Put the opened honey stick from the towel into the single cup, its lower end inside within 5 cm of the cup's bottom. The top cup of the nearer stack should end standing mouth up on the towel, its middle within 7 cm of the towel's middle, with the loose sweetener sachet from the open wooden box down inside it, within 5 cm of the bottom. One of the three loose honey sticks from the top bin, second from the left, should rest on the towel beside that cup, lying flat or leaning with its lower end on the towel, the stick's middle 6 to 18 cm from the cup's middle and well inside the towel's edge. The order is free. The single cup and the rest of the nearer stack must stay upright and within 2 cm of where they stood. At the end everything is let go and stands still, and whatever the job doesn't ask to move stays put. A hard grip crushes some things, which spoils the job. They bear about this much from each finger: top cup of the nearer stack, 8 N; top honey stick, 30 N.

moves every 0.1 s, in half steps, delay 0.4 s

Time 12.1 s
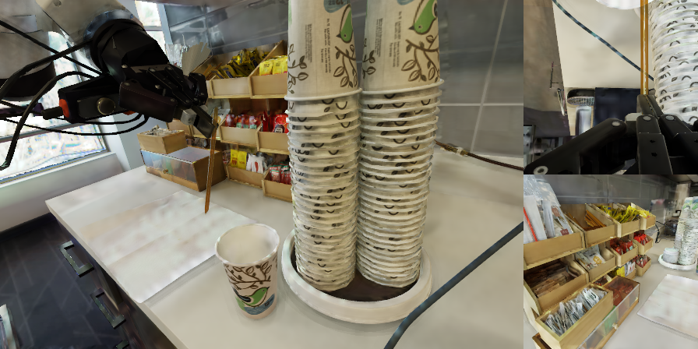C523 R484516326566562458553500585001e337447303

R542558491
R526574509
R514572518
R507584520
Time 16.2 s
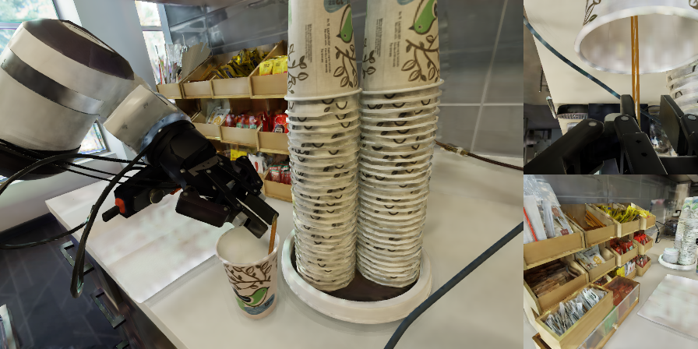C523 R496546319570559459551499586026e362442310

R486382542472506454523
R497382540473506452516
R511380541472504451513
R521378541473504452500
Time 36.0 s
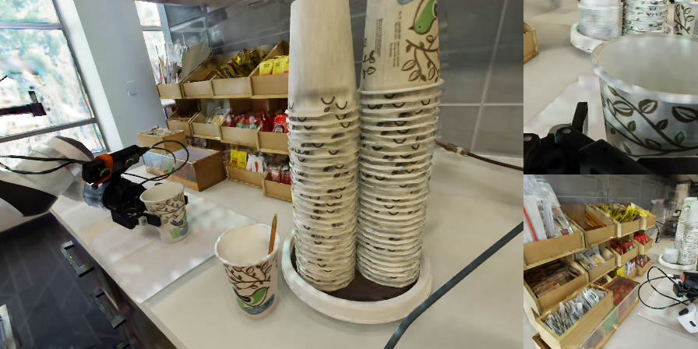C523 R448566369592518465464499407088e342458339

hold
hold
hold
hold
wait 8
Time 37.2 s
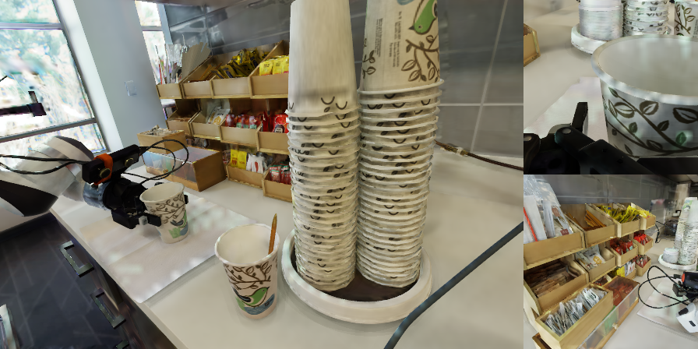C523 R448566369592517465464500407088e342457339

R466488512
R431476525
R399462544501494508500
R379454557500488517500
R392446564500478533487
R423464542499480537487
R447478527496480542491
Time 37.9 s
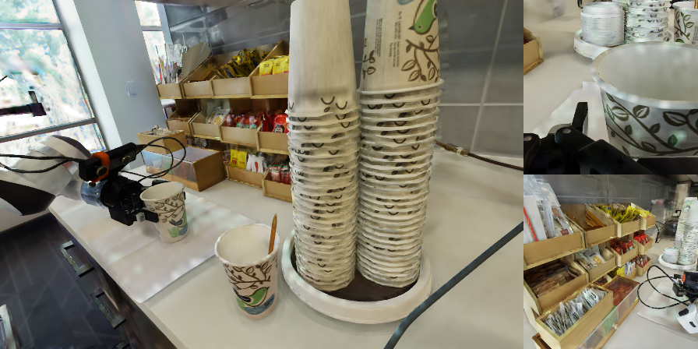C523 R445563371593515466465501406088e341456336

R461496518495478549500
R455502526493470555491
R454512525495470556491e829518403
R435502549498460569495e816554377
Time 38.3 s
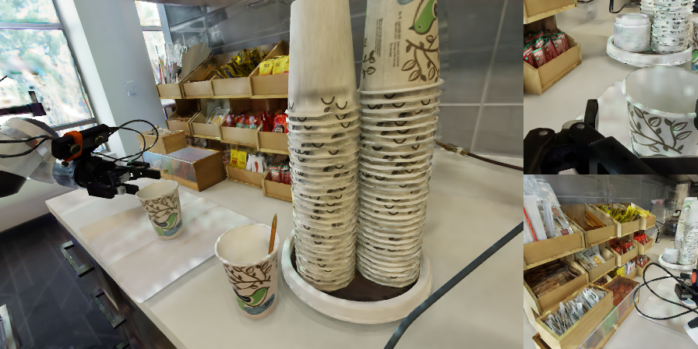C523 R431552383596518477477502403075e348449324

R426480572499450574487
R423458589497442573487
R424452603494436568490
R426452615490432563500
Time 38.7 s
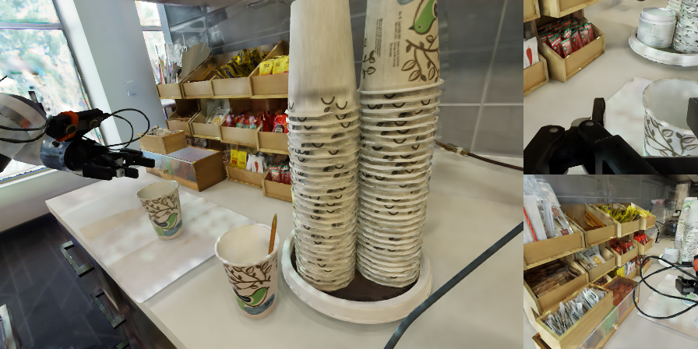C523 R428547389595530488489496401066e382444313

R430462630486430555490
R432466639482428547490
R435474649479428537493
R434480658478428533500
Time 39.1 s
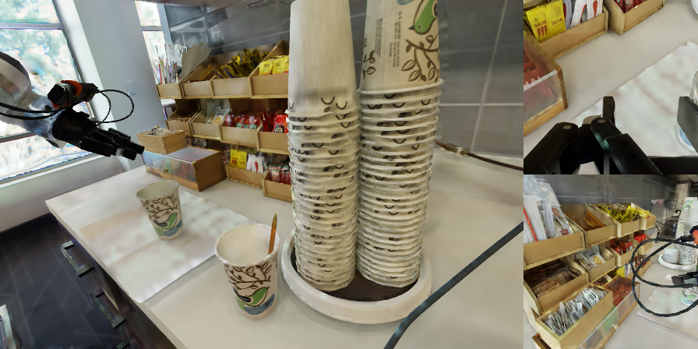C523 R419540403582557511516495401053e411452299

R433484662476428529488
R432484664477430528488
R430484663476430529481
R430484663476430529489e506538625
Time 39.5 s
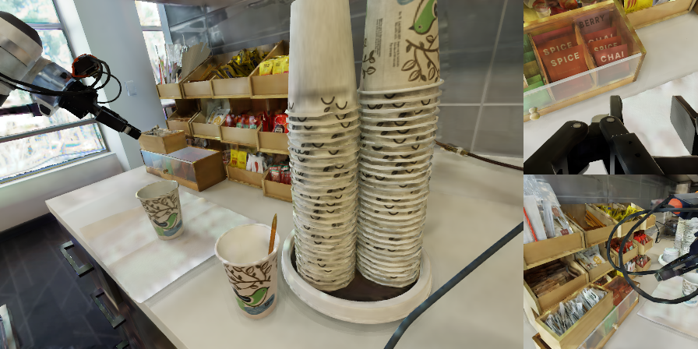C523 R413532422561574530548496412043e423461296

R430484663474428531491e499544634
R432484664476428529500
R442492619482448524500
R451504575488466516500
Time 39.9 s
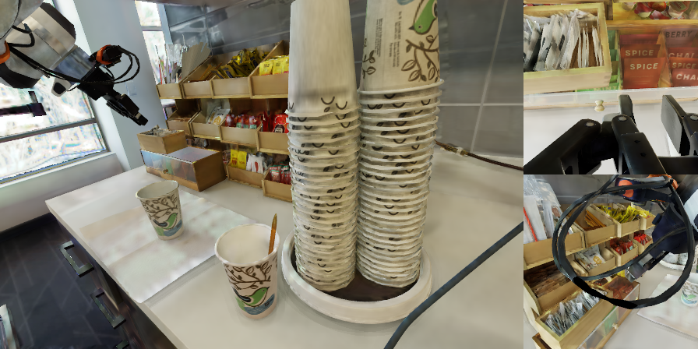C523 R407528444541583538574494433024e427466309

R458516536492480511500
R465522513491486508500
R468522506492488507500
R468522503492490507500
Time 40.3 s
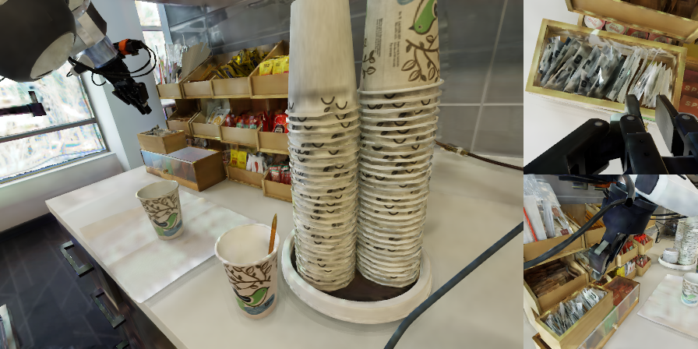C523 R403523464522589539589497455020e427471324

R472520504494492505500
R479514504498494503500
R490506503
hold
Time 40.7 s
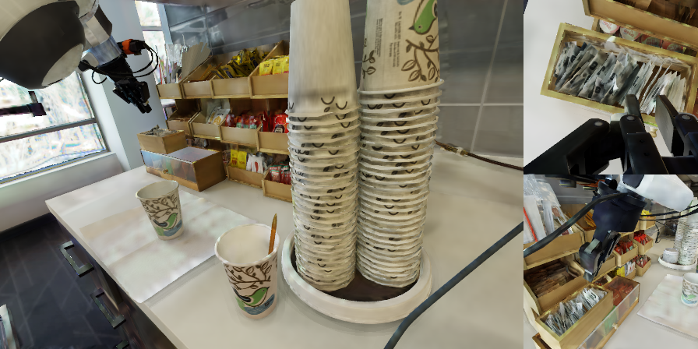C523 R401523467518590539592499460020e427473328

hold
hold
hold
hold
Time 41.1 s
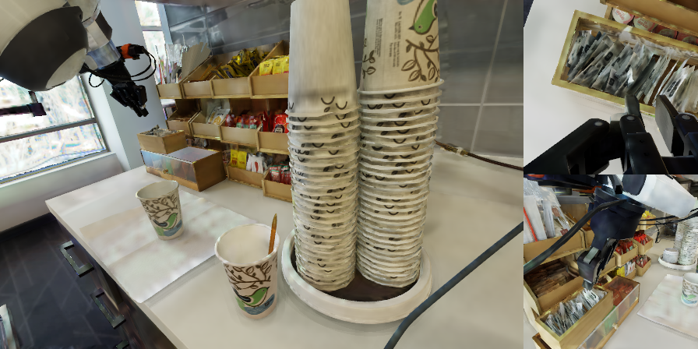C523 R397526467515592537593499463020e426473329

hold
hold
hold
hold
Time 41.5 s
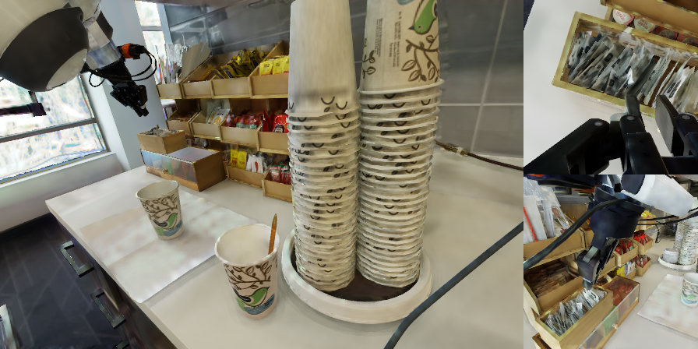C523 R398525467515592537593500463020e427474329

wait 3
R503526510
R507544520
R510554527
R509556532
R505548534
